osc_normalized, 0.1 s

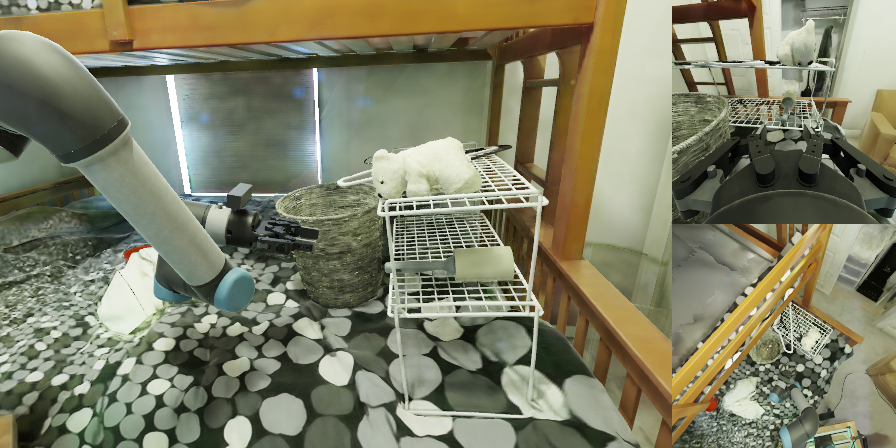R 638 146 252, 77 -61 -19, -62 -78 0, 58. Camera 250 -473 532, 56 76 -32, 80 -60 -3

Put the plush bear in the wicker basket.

[-0.016, -0.043, 0.152, 0.026, 0.029, 0.005, -1.00]
